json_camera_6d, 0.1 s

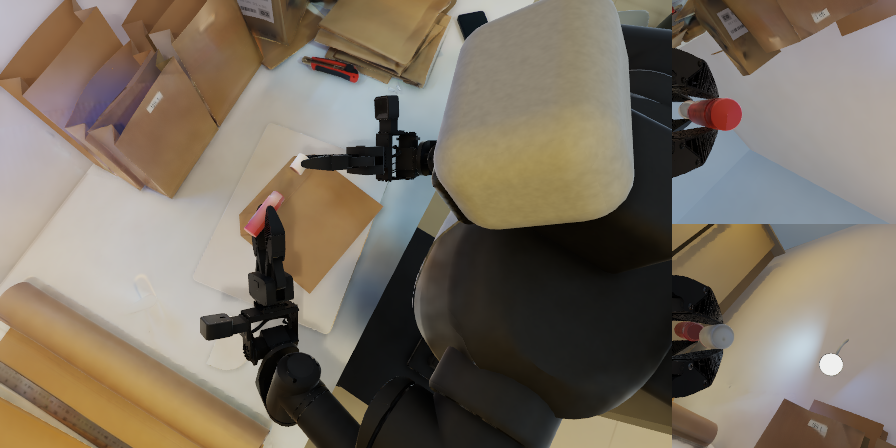R -60 -113 780, -86 12 -50, -51 -16 84, 24. L -124 -22 746, -3 -98 -17, 57 13 -82, 27. Camera 949, 0 -28 -96
{"right": {"position": [-0.060, -0.113, 0.780], "rotation": [-0.022, -0.980, -0.198, -0.515, -0.159, 0.842], "gripper": 0.024}, "left": {"position": [-0.124, -0.022, 0.746], "rotation": [-0.824, 0.120, -0.553, 0.565, 0.125, -0.815], "gripper": 0.027}}

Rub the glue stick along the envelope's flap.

{"right": {"position": [-0.060, -0.142, 0.816], "rotation": [-0.093, -0.913, -0.398, -0.446, -0.319, 0.836], "gripper": 0.000}, "left": {"position": [-0.136, -0.023, 0.765], "rotation": [-0.748, -0.034, -0.663, 0.655, 0.126, -0.745], "gripper": 0.000}}
